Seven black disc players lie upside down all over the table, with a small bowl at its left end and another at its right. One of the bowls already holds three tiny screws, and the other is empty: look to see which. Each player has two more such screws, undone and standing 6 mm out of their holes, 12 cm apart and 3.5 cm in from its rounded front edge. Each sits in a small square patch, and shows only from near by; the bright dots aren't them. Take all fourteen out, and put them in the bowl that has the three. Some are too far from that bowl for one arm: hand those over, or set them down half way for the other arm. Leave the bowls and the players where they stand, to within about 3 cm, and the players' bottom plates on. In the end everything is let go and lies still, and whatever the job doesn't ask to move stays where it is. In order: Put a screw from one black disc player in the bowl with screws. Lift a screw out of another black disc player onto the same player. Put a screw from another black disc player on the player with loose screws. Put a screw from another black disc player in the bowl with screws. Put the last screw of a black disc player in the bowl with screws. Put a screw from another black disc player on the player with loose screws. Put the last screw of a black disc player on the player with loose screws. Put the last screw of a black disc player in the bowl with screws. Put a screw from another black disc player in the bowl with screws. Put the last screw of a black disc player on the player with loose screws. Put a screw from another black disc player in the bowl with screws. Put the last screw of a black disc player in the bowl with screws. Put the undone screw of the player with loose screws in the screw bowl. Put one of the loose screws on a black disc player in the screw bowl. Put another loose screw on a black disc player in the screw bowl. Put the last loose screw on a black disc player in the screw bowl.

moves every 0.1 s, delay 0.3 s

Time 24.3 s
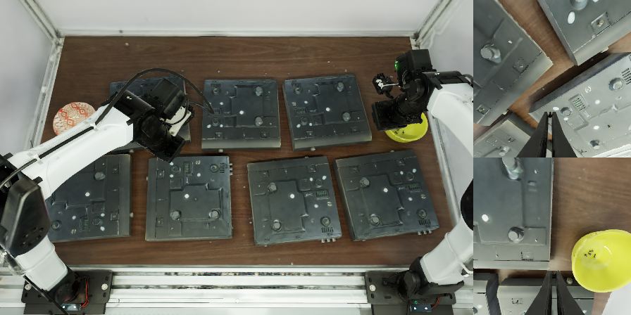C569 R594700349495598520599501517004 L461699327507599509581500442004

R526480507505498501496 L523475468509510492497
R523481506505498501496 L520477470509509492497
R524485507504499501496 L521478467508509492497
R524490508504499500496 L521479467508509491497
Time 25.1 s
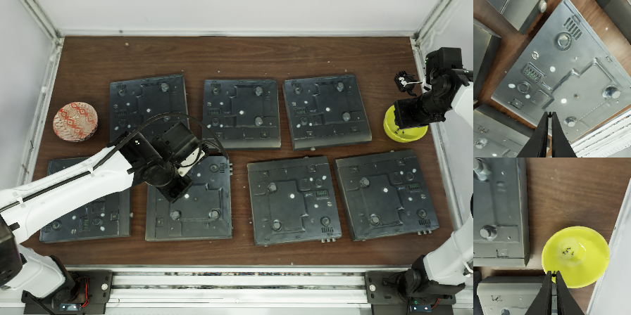C569 R606699350495598521599502516004 L468699303509599508568500427004

R513511505 L518496482507508491497
R510511505 L516498491507507490497
R508509505503499501496 L514498498507506490497
R507506505503499501496 L515496500507506490497
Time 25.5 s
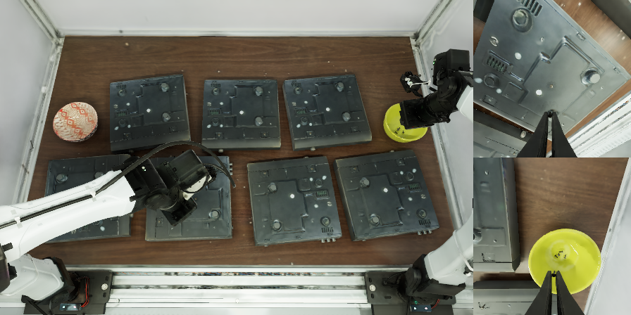C569 R611702351495597522599501515004 L471701292509599507561500421004

R508503505503500501496 L517493500507507490497
R507502505 L517492500507507490497
R506503505 L515493501506507491497
R506504504 L514495501506506492497
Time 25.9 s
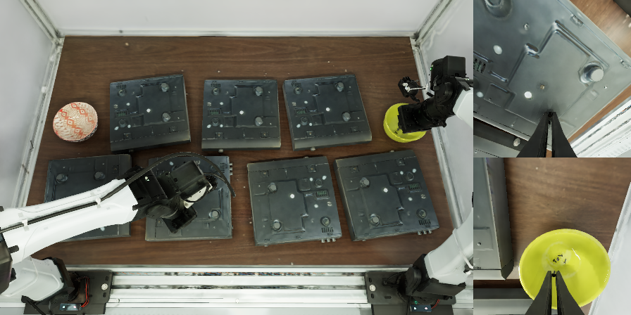C569 R611707351495597522599502515004 L471706290510599507558500419004

R506504504 L512498500505506492497
R506503504 L511500500505506493497
R506500504 L510499499504506494497
R506497504 L510499499504505494497
